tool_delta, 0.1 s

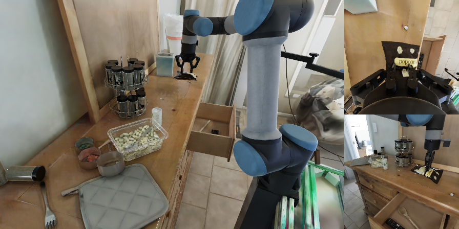R 97 387 1063, 0 100 -1, 99 0 -15, 36. Camera 799, 2 53 85, 100 -4 0

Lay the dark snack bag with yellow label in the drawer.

R515571503501500504501
